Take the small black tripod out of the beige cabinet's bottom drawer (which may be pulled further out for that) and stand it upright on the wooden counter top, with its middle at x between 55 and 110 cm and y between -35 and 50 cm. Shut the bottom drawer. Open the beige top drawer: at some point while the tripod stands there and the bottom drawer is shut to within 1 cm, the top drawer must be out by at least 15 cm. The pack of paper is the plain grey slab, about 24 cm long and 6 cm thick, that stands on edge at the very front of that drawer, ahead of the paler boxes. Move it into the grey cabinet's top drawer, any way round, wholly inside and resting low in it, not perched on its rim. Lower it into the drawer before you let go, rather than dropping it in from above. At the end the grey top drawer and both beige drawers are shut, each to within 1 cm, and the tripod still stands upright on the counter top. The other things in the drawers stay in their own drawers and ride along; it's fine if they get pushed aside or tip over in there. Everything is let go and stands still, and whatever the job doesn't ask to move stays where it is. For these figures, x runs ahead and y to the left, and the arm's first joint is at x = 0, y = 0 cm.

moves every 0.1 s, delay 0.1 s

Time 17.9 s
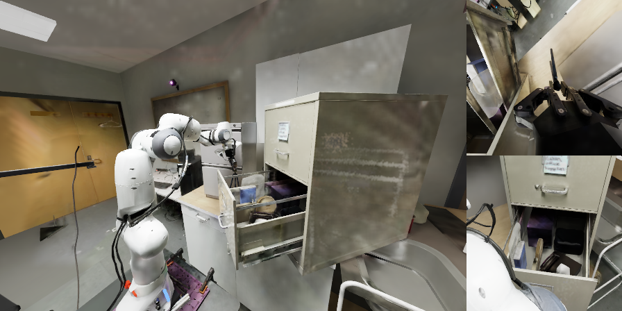C514 R501586490519598506471500596021e427514382

R498525496500501497490
R500530496501501496490
R500522497500501497490
R501524498500501497490
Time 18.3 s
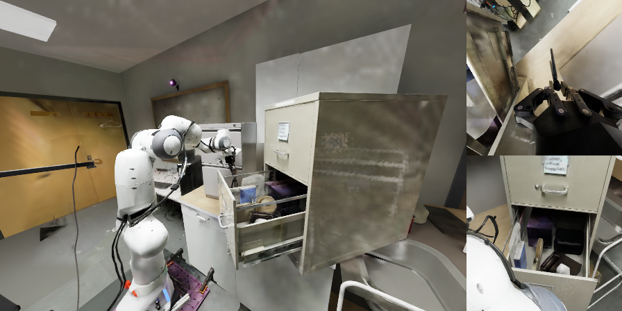C514 R500597489519598506471499596021e427514382

R501527499500501497490
R503532501500501497490
R503525502500501497490
R503523503500501497490
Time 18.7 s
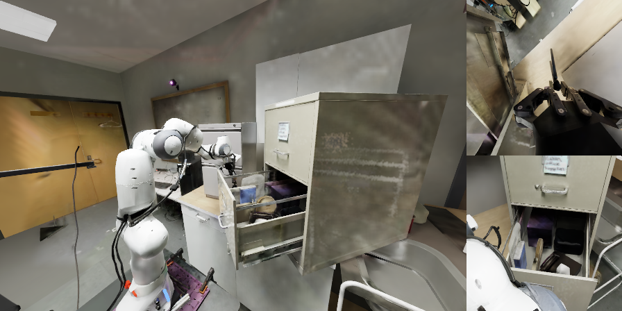C514 R499608488519598506471499596021e428514383

R504519504500501497490
R503516504500500497490
R503513504500500497490
R504506504500500497490
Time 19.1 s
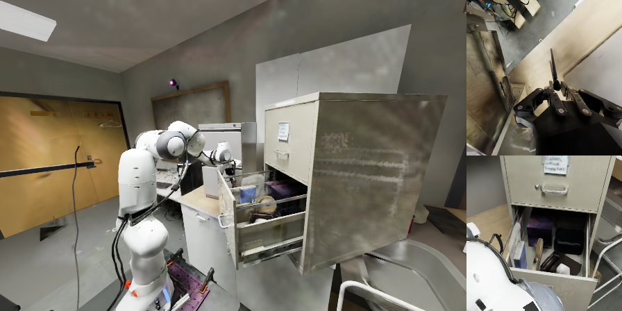C514 R499617487519598506471499596021e429515385

R504503504500501497490
R504501504500501497490
R504500504500501497490
R504501505500500497490
